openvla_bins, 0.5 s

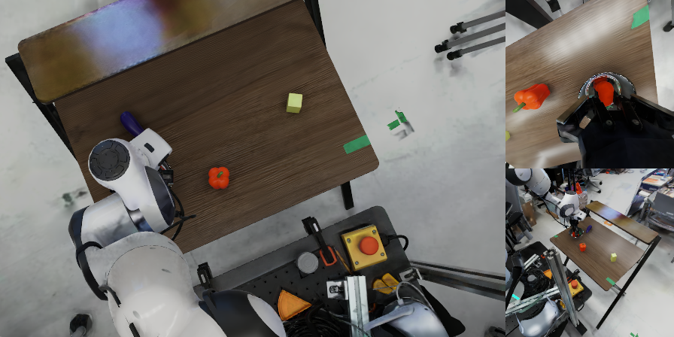R -232 31 1292, 0 12 99, -100 5 0, 34. Camera 1317, 0 -13 -99

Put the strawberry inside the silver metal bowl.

129 127 128 128 128 128 0
